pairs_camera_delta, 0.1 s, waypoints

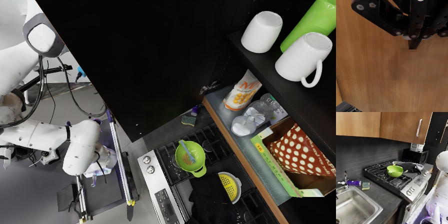R -69 -77 533, 61 61 51, -47 79 -38, 0. Camera 1357, 0 -45 -89

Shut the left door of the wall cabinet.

position x=+50 y=+59 z=-25 rotation rx=-1.5 ry=-2.6 rz=-6.2
